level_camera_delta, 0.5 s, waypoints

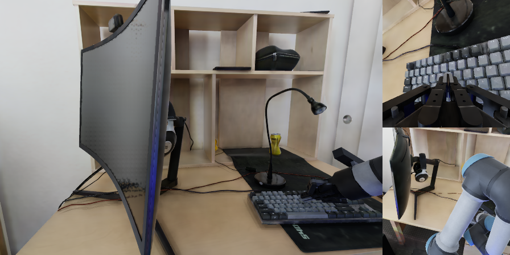R 352 310 515, -42 65 63, 86 50 6, 1. Camera 375, 0 18 98, 100 1 0

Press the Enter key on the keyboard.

R619502500501500500499
